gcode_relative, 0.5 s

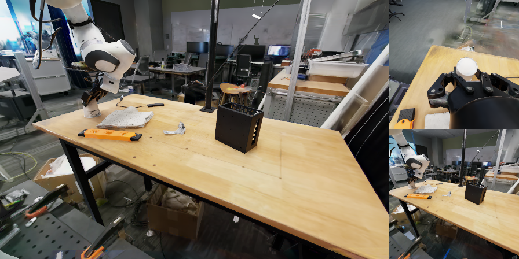R 516 428 66, -19 68 -71, 97 26 -1, 59. Camera 68 -374 322, 79 42 -44, 48 -88 3

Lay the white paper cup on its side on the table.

G91 G1 X0.0 Y-0.1 Z-7.2 A0.0 B0.0 C0.0 S58.7
